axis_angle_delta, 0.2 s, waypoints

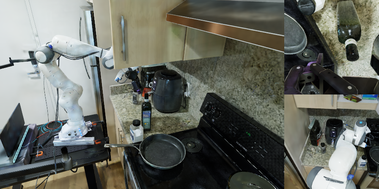R 452 -211 343, 37 -19 -91, 38 93 -3, 88. Camera 75 -1266 920, 30 83 -47, 94 -35 0

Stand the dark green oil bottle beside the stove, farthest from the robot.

position: 0.6 2.6 0.3; rotation: -0.03 -1.00 0.02 6.4; gripper: 8.8
